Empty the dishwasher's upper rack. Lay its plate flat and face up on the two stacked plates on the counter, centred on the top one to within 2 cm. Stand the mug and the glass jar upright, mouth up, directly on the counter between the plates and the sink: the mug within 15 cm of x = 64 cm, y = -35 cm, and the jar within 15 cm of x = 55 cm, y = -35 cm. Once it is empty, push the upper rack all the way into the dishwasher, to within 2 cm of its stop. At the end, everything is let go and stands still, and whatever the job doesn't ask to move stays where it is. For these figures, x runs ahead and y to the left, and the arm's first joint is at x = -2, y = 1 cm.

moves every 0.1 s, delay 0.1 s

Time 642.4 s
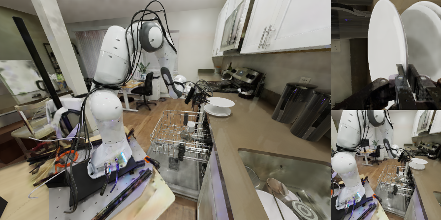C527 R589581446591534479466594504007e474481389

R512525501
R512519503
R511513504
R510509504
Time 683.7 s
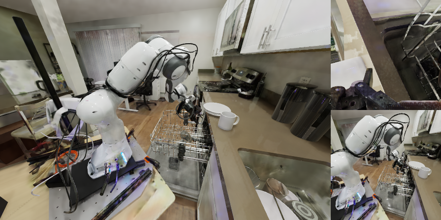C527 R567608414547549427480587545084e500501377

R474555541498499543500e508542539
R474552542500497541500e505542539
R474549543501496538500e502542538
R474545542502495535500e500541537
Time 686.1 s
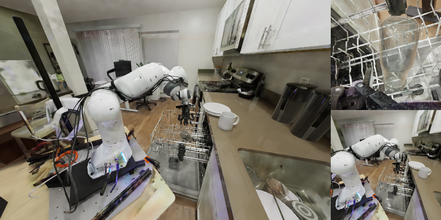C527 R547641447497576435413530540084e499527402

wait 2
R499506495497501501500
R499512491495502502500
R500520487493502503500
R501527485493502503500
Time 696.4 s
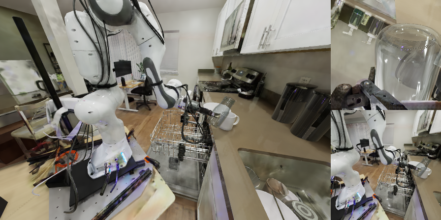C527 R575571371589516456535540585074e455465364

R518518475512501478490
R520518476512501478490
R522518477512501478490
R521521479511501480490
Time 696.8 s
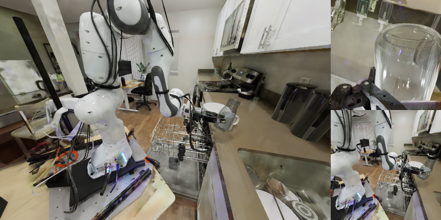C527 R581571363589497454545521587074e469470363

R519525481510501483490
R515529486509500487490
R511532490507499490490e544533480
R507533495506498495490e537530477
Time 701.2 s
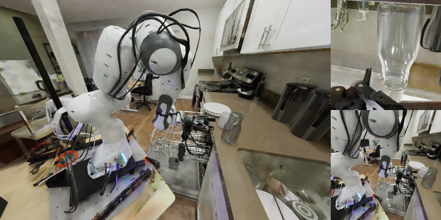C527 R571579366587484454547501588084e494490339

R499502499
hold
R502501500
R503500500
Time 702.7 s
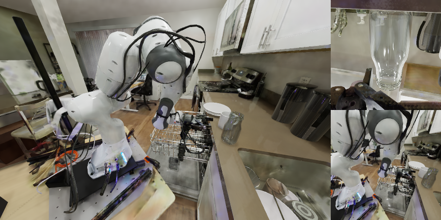C527 R569583375588487455545499589084e498495340

R473549597510490516500e526529541
R457557609510489520500e526536551
R436567620510487525500e524543560
R447555592508491521500e517535547
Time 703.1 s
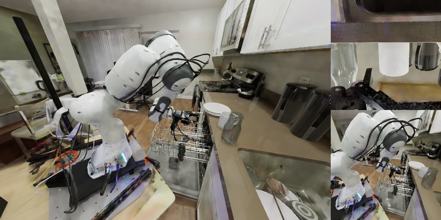C527 R558597409595507469531496595084e505504353

R422560605507489525500e515542560
R397567610506487529500e509548569
R416554582504491524500e505539554
R393555584502489526500e499544563
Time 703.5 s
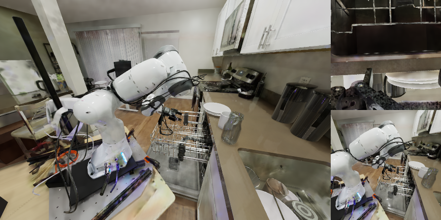C527 R533613441594532485517494598084e509515370

R377556577500489529500e492546566
R404545555500492524500e492536549
R394542549498492524500e487537551
R395540539497492523500e484535548
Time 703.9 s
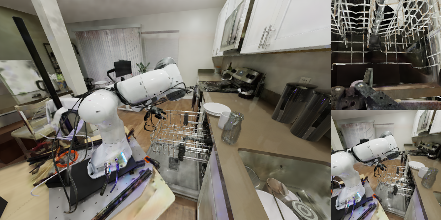C527 R500626463585553498505495600084e507527387

R397537531496493523500e482533544
R418528521495495517500e484526535
R450520510496498511500e489516522
R476513502497500507500
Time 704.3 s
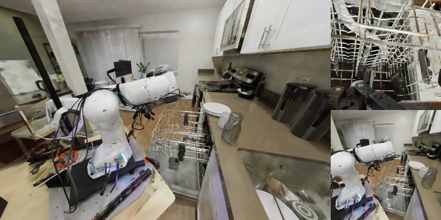C527 R471634473573568504496497600084e503535399

R491509497497501505500
R496507496497501504500
R495506496497501503500
R494505496498501503500
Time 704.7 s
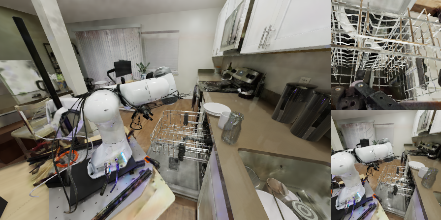C527 R470635473572569503497498600084e502537401

R494504497499501503500
R496502499
hold
hold
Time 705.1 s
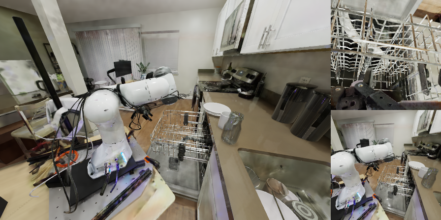C527 R469636472570571502498500600084e502537400

hold
hold
R503507499500500499485
R506516499500500499485
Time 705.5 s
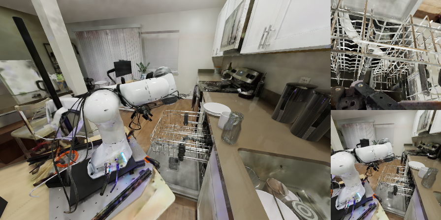C527 R469637472570572501498500600082e502537400

R509526498500500499469
R511535498501499499479
R513537499501499498464
R513537499502499498473
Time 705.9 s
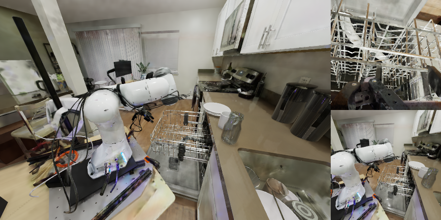C527 R472644471570572500498502600050e502539400

R514531499502500499475
R515526499502500499484
R518518498502500499494
R521512497
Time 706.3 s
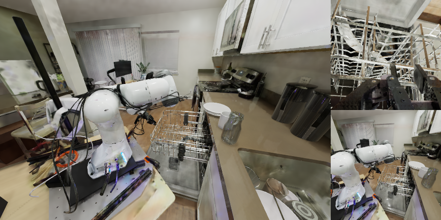C527 R476650470570571500498502600025e503541399

R526508494
R530505492
R536503490
R546501488501497498500
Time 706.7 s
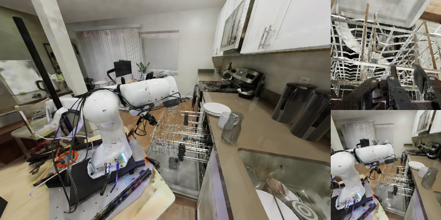C527 R481653469569572500500500600025e505541396

R558501484500498497500
R568501482500498496500
R574501480499498495500e517488456
R575501480499498495500e515488457
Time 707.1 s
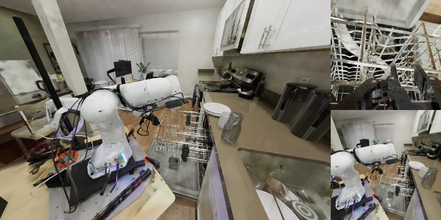C527 R491653467567574501500499600025e509539388

R574501480499497495500
R571501481499497495500
R569501481499497495500
R567501482499497495500
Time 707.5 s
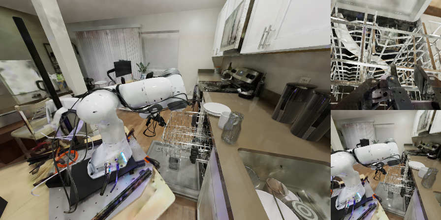C527 R505653463567574501500499600025e512537378

R567501482499498495500
R569501482499498495500
R570501481499498494500
R571501481499498494500
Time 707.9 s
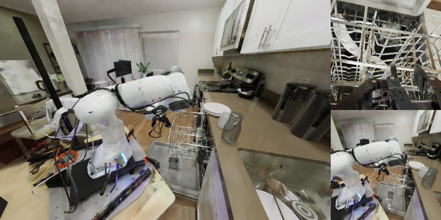C527 R519653460567574502499499600025e514533370

R572501481498498494500
R571501481498498495500
R571501481498498495500
R571501481498498495500
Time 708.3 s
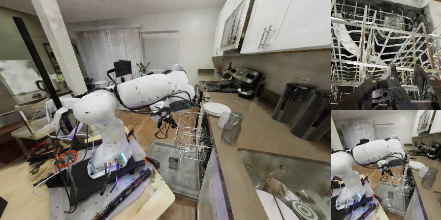C527 R532653457567574502499498600025e514532364

R570501481498498495500
R570501482498498495500
R569501482498498495500
R569501482498498495500
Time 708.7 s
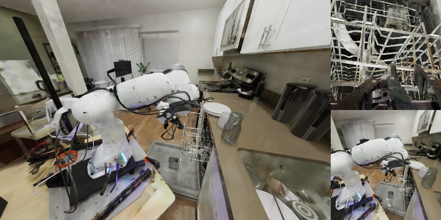C527 R546653453567574502499498600025e515531359

R569501482498498495500
R569501482498498495500
R568501482498498495500
R567501483498498495500
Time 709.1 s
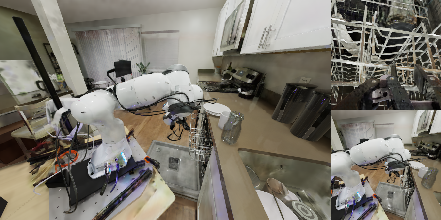C527 R560653450567574501500498600025e515531355

R563502484498497495500
R559502485498497495500
R553502486498498495500
R548502488498498495500
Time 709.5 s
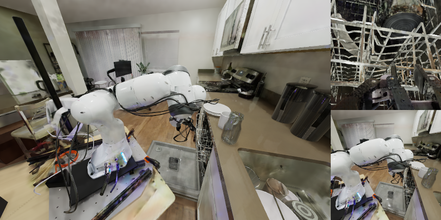C527 R573653447567574502499498600025e515531353

R544502489498498495500
R541502490497498495500
R534502491497498495500
R532502492498498495500
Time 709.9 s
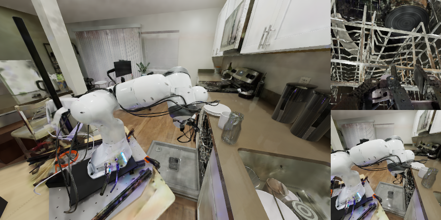C527 R581652445567574502499498600025e515533352

R531502492498498495500
R530502492498498496500
R528502493498498496500
R528502493498498496500
